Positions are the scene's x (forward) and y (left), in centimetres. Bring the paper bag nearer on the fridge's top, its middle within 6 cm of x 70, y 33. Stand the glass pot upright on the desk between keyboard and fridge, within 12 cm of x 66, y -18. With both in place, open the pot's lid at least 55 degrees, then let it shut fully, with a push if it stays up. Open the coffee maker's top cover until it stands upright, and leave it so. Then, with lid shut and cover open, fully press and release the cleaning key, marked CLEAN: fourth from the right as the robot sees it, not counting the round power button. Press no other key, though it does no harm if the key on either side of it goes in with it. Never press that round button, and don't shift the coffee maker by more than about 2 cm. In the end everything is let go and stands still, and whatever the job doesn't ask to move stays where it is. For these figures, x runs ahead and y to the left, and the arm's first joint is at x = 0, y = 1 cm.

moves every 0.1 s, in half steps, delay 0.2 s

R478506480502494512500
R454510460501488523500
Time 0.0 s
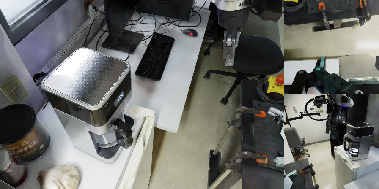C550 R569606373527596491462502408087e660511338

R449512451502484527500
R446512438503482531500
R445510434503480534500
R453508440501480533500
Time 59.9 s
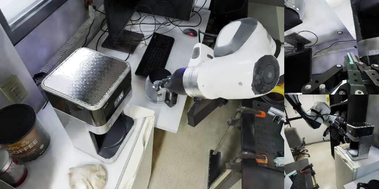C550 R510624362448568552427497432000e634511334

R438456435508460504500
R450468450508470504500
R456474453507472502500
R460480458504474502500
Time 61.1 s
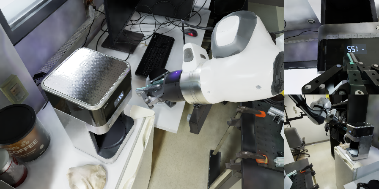C550 R497614346432562538450499413000e633511335

R480492480503486500500
R482494484502488499500
R484494487502490499500
R487494487502490499500
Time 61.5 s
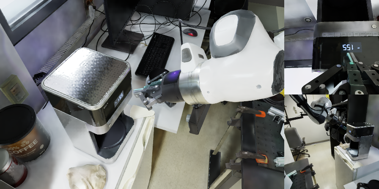C550 R495613344430562537453499412000e632511336

R487496487502492499500
R487496487502492499500
R488496492500494500500
R491498495
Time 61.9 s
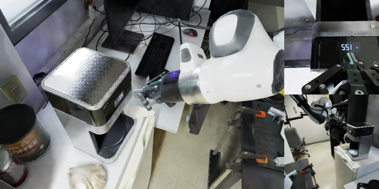C550 R494613344430562536454500411000e632511337

R494500499
hold
hold
hold
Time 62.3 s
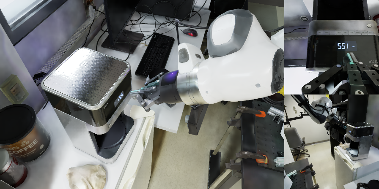C550 R493612342429562534456500410000e631512338

hold
hold
hold
hold
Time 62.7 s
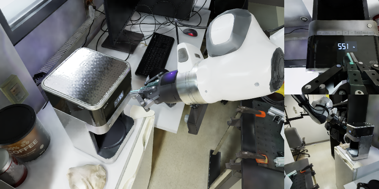C550 R493612343429562534457499410000e630512339

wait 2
R486498509
R473498515501504502500
R469500516
R466504515502506499500
R466508513
R468508511
R475508508
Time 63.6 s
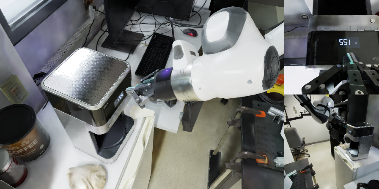C550 R490611345429561535455500411000e628512342

R478508508
R480508507
R479508510
R479508510
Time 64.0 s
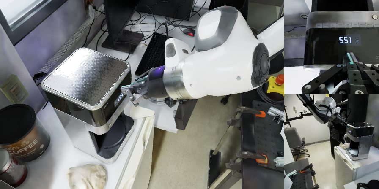C550 R486611346430562535455499411000e626513346

R484508506
R488508505
R493508504
R494506502
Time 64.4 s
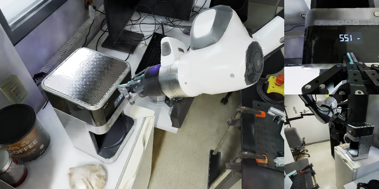C550 R484611347429562535455499411000e624514349

R494506502
R494504502
R494504502
R495502504
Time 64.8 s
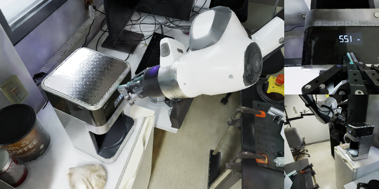C550 R484612347430562536455500411000e623514349

R495500504
R497498505
R497498505
R497498505
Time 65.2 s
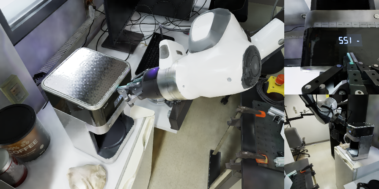C550 R484613347430562536454500411000e623514350

R498498504
R498498504
hold
R501494502
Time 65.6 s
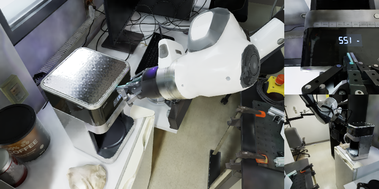C550 R483612347430562536454500411000e622514350

R504486502
R504478502
R504470502
R501454502
R500440503
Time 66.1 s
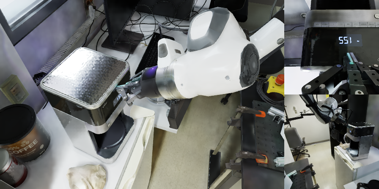C550 R483612347430562536454501411000e622514350

R494424505501502507500
R491416508503500510500
R480406514507500515500
R474404516508500519500
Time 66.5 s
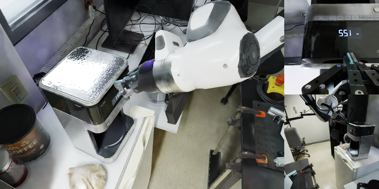C550 R481606348431562537453500411000e624514348

R463406518511498522500
R455408522512498527500
R442416528512500529500
R433426530512500529500
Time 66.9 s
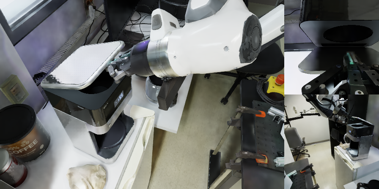C550 R475592352425553540454501411000e625513346

R425442529509500529500
R418456524506498526500
R434474511501498520500
R431482508500498518500
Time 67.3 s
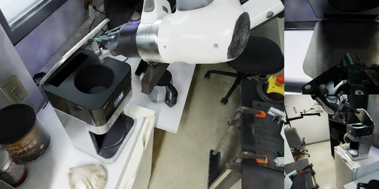C550 R466580360419537545453504412000e622514351

R430484509501496517500
R445488499499496514500
R446492498496496511500e458524522
R451492497496496508500e462524516
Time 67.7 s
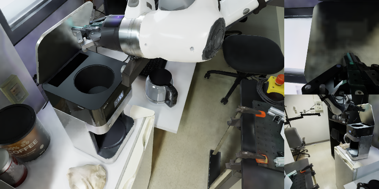C550 R456576366416527547452503412000e615518359

R458490493496496508500
R463490490496496508500
R467492489497496505500
R470494486495496504500
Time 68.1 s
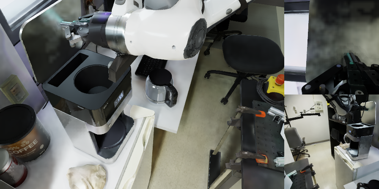C550 R449575369415524547452502412000e610522363

R476496484495496504500
R480496483
R482496481
R482494481
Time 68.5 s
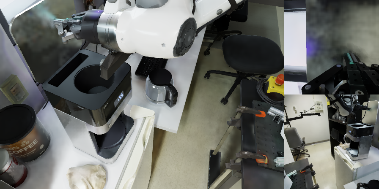C550 R444574371415522547452501412000e607525365

R482494481
R485494482
R489494478
R495494475
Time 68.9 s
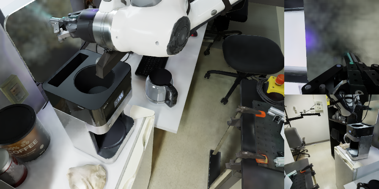C550 R442574373415522547452500412000e605527366

R498494473
R501494473
R503494472
R502494475
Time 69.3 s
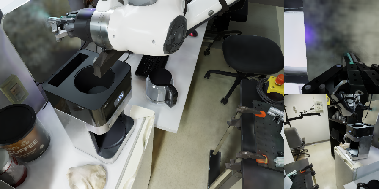C550 R441574373415522547452500412000e604528367

R503494482
R505494491
R506496498
R507496499
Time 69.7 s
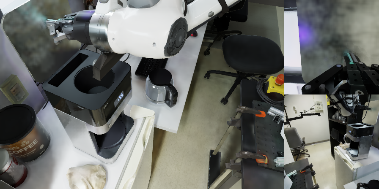C550 R440574370414522546453500412000e603527366

R506498501
R507500502
R505502503
R505504503
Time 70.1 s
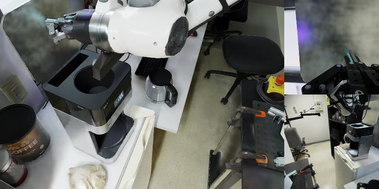C550 R440573369413522545454500411000e603527366

R504504502
R504504499
R504504499
R504502499
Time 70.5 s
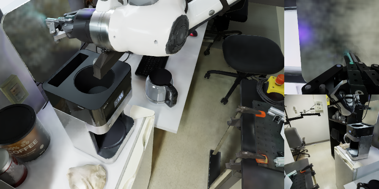C550 R440573370413522545454500411000e604527366

hold
hold
hold
R525510487499502498500
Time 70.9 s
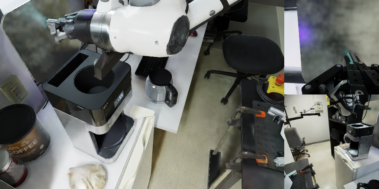C550 R441574370413522545454500411000e604527366

R551520473498500494500
R573526462498500494500
R564516470
R571516472499502496500
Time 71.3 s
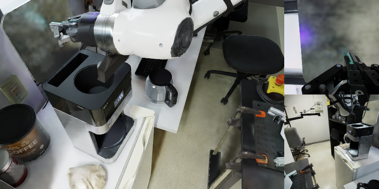C550 R444576368414524544454499411000e606525365

R577518470499502496500
R584522463498502494500
R568514472
R569512471499500496500
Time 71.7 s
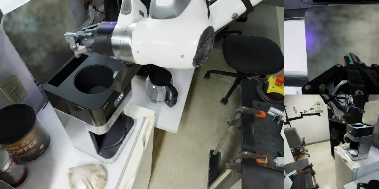C550 R453580362415528544454499411000e612520360

R572512468499500496500
R580516462499500496500
R564506470
R565510469499500496500
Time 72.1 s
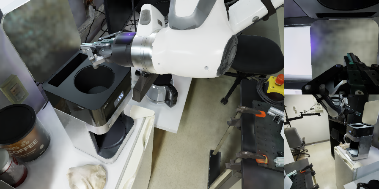C550 R464584357416532544454499411000e619516353

R567516468498500494500
R571524464495500491500
R572534461495500488500
R570538459494500487500
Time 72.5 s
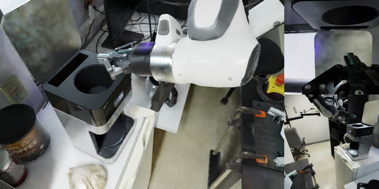C550 R474589353417536543453499411000e626513345

R568542459494498487500
R544524468497498490500
R538532471497498490500
R535540470496496485500
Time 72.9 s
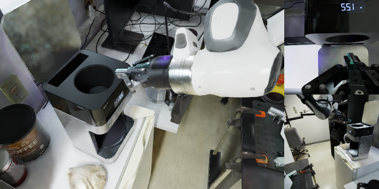C550 R485598348421545542453499412000e631512338

R536554468493496482500
R529566473493494480500
R519574479492494478500
R509574482490492479500
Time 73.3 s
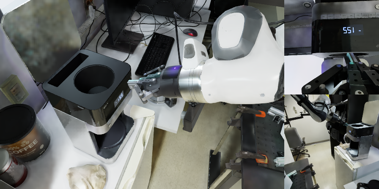C550 R492607346425552541451499413000e633511335

R497556481493492485500
R487550485491492486500
R481544490493492488500
R478540492495492488500
